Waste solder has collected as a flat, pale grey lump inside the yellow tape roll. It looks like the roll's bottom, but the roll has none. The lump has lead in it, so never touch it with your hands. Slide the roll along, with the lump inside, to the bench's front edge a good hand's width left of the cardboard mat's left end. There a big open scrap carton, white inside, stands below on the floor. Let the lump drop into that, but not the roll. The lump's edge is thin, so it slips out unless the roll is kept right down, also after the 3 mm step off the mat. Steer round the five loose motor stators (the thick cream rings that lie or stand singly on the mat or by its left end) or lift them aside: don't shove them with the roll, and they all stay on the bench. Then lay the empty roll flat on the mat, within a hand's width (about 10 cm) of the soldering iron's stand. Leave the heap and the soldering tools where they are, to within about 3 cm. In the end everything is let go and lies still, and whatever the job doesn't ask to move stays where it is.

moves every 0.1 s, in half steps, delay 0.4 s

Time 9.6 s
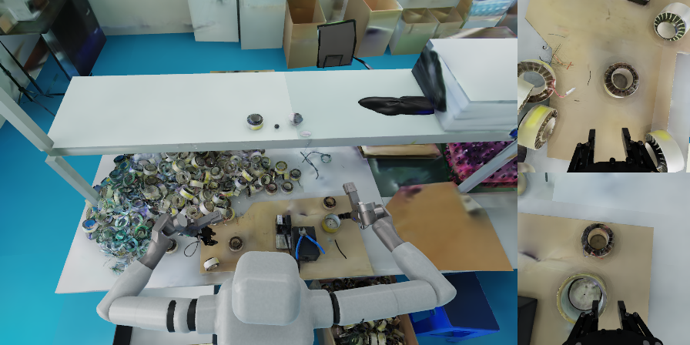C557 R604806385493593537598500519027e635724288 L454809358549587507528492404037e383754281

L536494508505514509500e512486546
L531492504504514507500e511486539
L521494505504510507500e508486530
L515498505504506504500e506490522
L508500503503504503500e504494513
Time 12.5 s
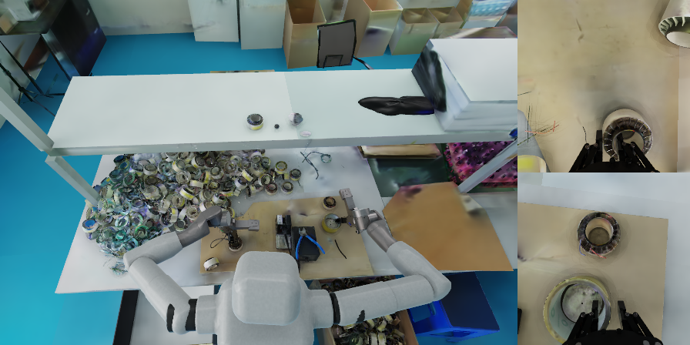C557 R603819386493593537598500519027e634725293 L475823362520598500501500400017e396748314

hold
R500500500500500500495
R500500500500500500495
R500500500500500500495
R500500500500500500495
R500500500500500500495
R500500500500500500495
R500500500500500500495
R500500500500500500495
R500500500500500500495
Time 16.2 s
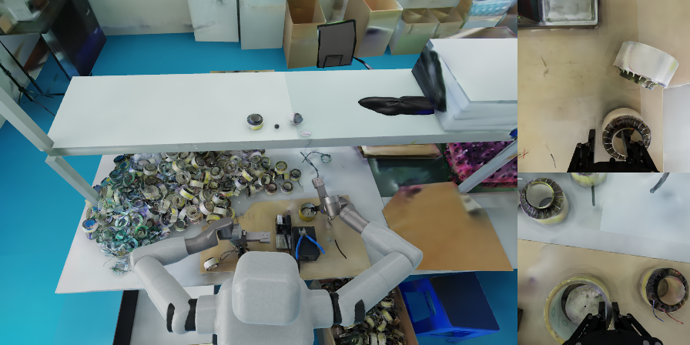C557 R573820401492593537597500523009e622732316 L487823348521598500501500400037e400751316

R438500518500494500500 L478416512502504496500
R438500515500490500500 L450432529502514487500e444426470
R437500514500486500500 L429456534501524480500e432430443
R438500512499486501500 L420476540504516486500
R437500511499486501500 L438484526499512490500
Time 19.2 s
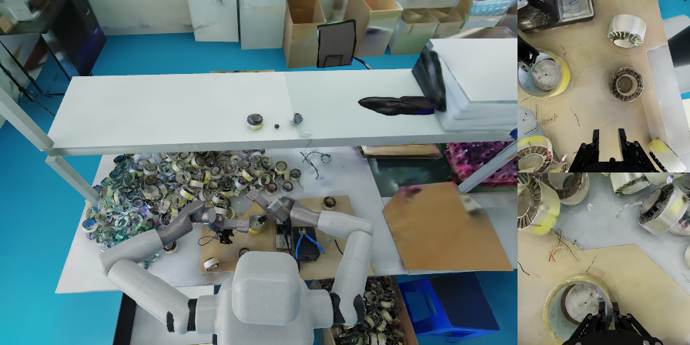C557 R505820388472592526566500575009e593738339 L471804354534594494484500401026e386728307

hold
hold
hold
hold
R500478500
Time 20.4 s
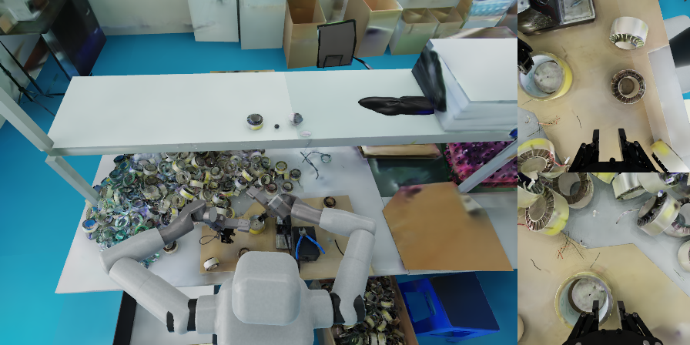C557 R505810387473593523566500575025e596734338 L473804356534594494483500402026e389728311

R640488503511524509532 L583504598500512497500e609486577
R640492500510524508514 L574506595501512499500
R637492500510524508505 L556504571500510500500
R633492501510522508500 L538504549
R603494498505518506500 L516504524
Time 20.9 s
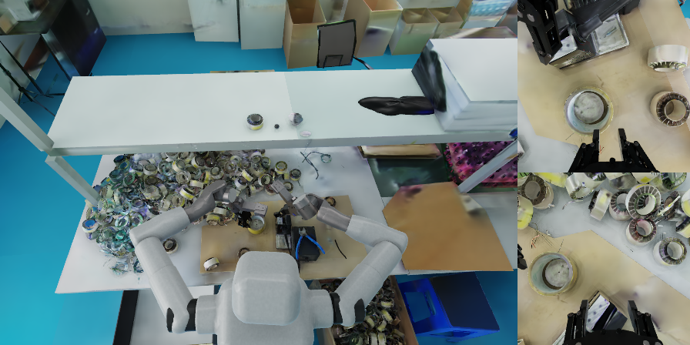C557 R531800389471588537577499564061e616729323 L493805376536593488470500405026e408728330

R574498498504514504500 L503504506e514482506
R533500497503506503500 L496504501e505480503
R514502495 L493502507
R502502496 L497500503
hold
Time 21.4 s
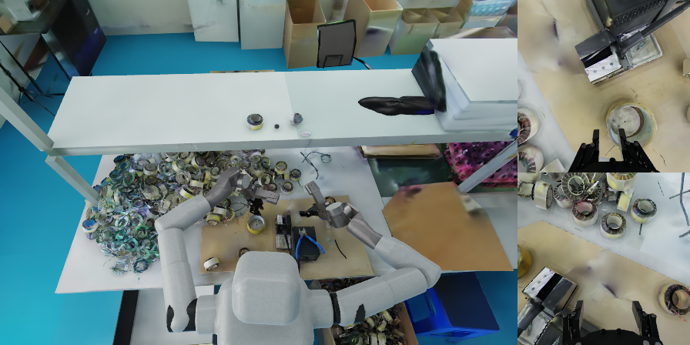C557 R560797390473583549587500549069e631727301 L505806389536592486464500407026e426728339

hold
hold
hold
hold
hold
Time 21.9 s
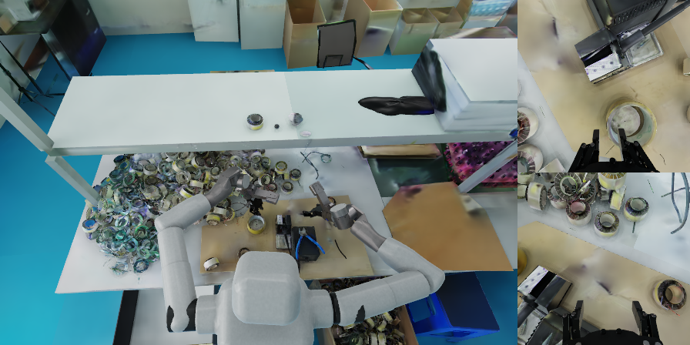C557 R563797390473583550588500548069e632726297 L504806389535593487464500407026e426726339

hold
L499518501
L499538499
L499554496
L502558496
L500550497
L500540497e514506504
L501522499500502500495e511498503
L497508500501502501495
L501500501500500500495
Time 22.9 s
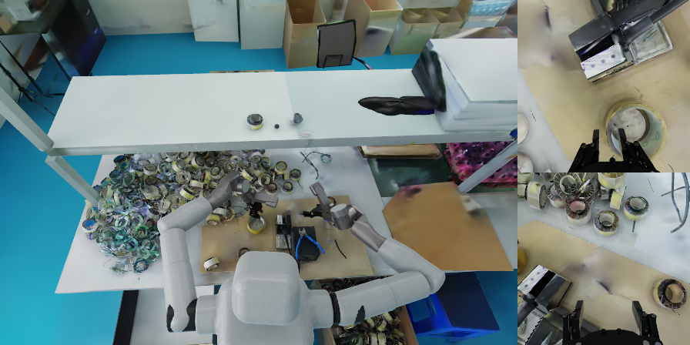C557 R564797390473583549588500548069e632726297 L504816389535593487464500407026e428730339

L500500500500500500495
L500500500500500500495
L501500499500502500495
L500500500500502500495
L500500500500500500495
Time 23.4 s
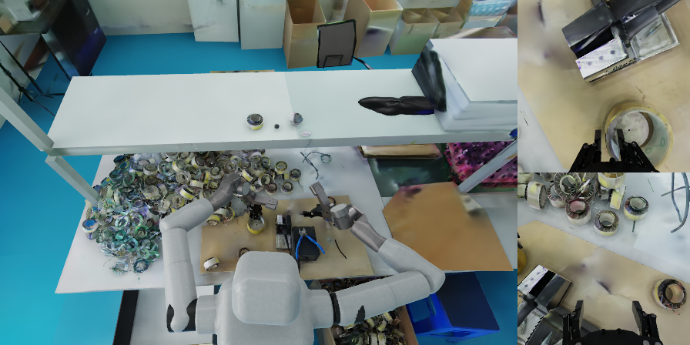C557 R564797390473583549588500548069e632726297 L504820389535593486464500407020e429731339

L500500500500500500495
L500500500500500500495
L500500500500500500495
L500500500500500500495
L500500500500500500495
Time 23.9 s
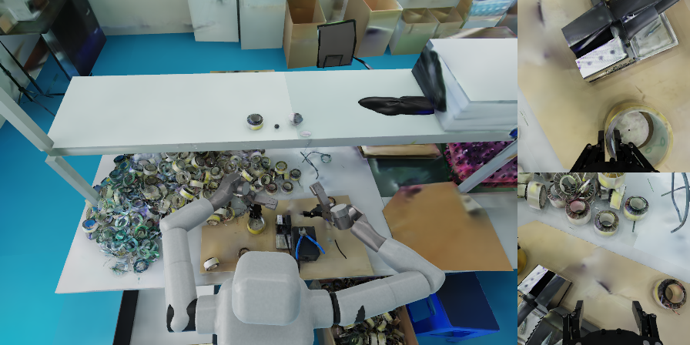C557 R564797390473583549588500548069e632726297 L504820389535593486464500407011e429731339

L500500500500500500495
L500500500500500500508
hold
hold
hold
L490500492
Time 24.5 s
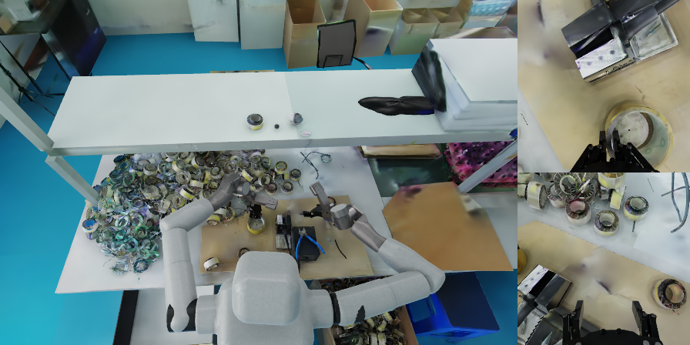C557 R564797390473583549588500548069e632726297 L504820389535593486464500407009e429731339

L478502485
L462502475
L452502468
L448502466
L448502466
L447502465
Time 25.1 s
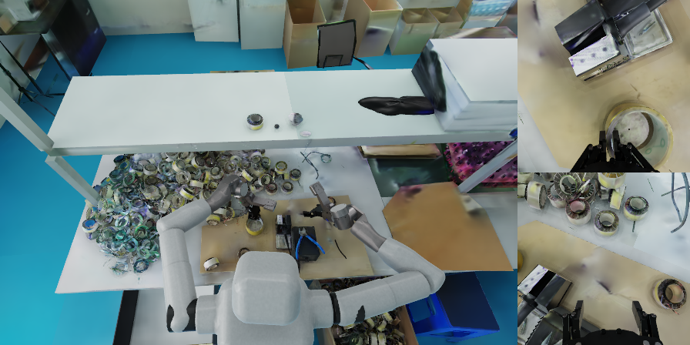C557 R564797390473583549588500548069e632726297 L501820387536592486464500407009e425730338

L447504465
L447504465
L447504465
L447504465
L447502467e458484468
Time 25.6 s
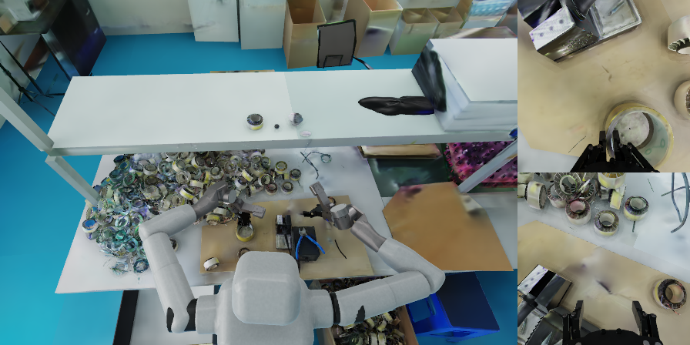C557 R564797390473583549588500548069e632726297 L489820379536592486464500407009e412728332

L445502469
L445502469
L445502472500494500500
L442504474500492500500
L440504478499492501500
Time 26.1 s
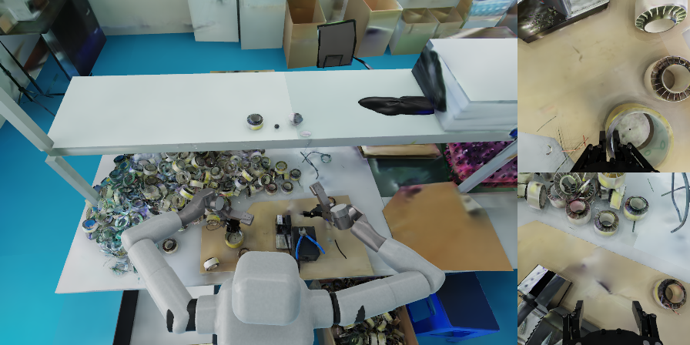C557 R564797390473583549588500548069e632726297 L476820370535592486464500407009e400725324

L440504481499492501500
L438502485499492501500
L437502487499490501500
L438502485500490500500
L440502481500492500500
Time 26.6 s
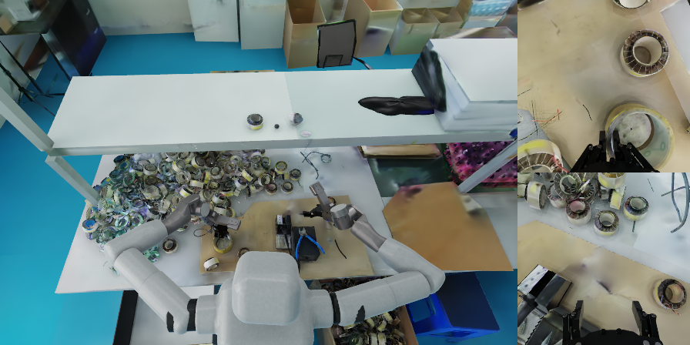C557 R564797390473583549588500548069e632726297 L462820365536592488468500405009e391724314

L440504476499492501500
L443504473499492501500
L443504476499494501500
L443504481499494501500
L444504489
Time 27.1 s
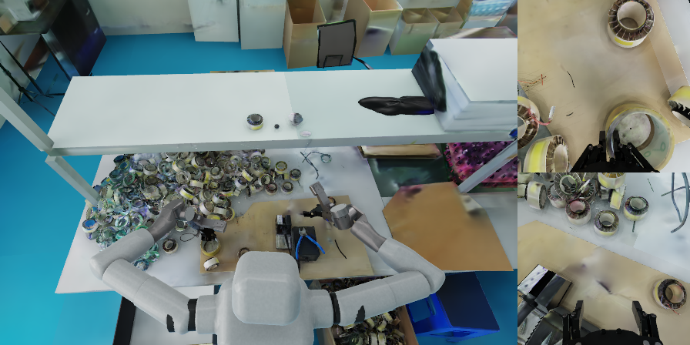C557 R564797390473583549588500548069e632726297 L448820361537592491475501403009e384723304

L442506493499496501500
L442506493499494501500
L441506491
L446506482
L450504475500496500500
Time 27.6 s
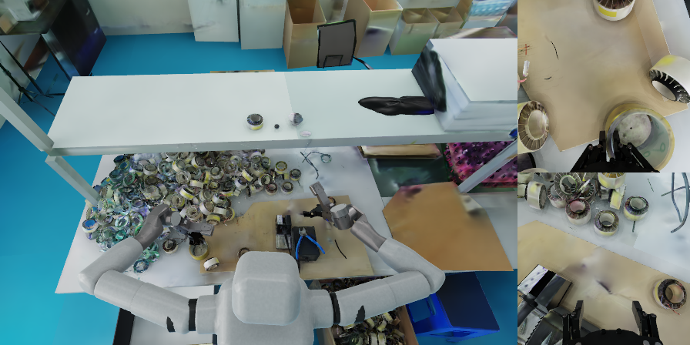C557 R564797390473583549588500548069e632726297 L435820357537592492479500402009e379722294

L462504461
L473502452
L479502446
L480502448
L480502448
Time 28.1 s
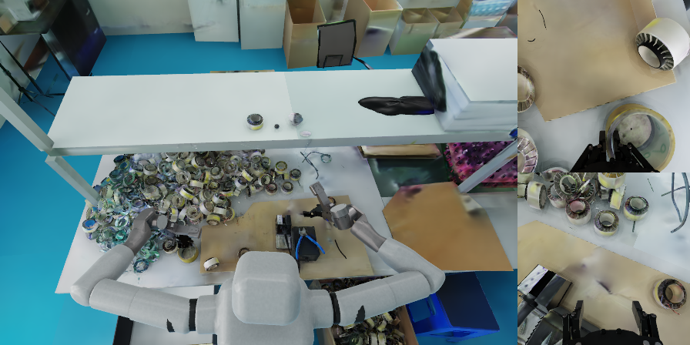C557 R564797390473583549588500548069e632726297 L422821353537593494482501402009e377722286

L480502448
L477502448
L479502446
L484502455
L486502464
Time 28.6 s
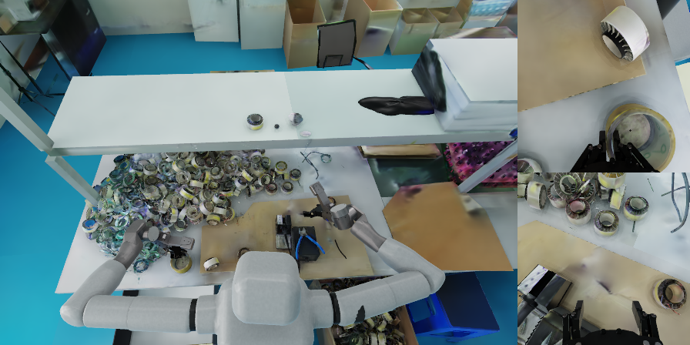C557 R564797390473583549588500548069e632726297 L416821341537593494482501402009e375723273

L493502480
L499502490
L500500494
L500500494
hold
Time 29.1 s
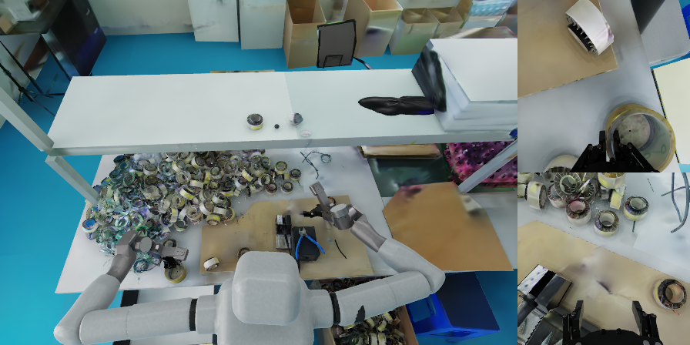C557 R564797390473583549588500548069e632726297 L412821332537593494482501402009e375723263

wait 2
L498502486
L496502474
L493500463
L494500457
L495500456
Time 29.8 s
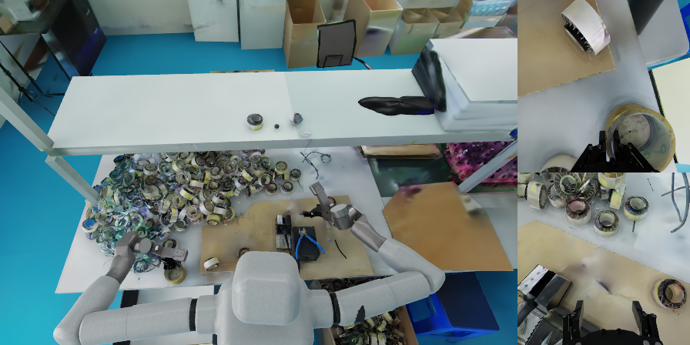C557 R564797390473583549588500548069e632726297 L412821330537593494482500402009e376723261

L494500457
L494500457
L494500457
L495500461e510480472
L496500466e508476479
